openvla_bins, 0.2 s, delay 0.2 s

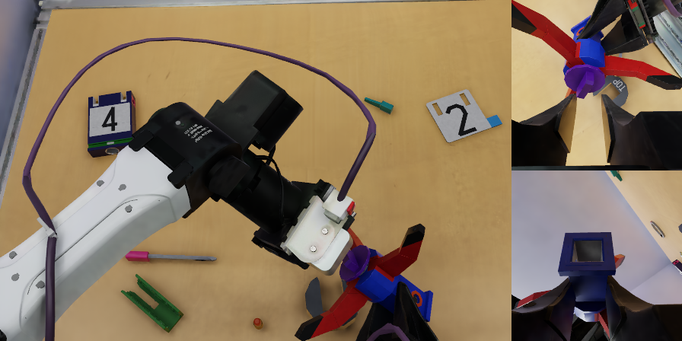R 169 154 704, 29 -72 62, -58 38 72, 31. L 88 92 667, 77 58 27, -56 82 -16, 29. Camera 854, -10 -43 -90

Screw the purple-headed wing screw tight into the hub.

128 128 128 128 128 128 49 128 126 127 79 91 110 91
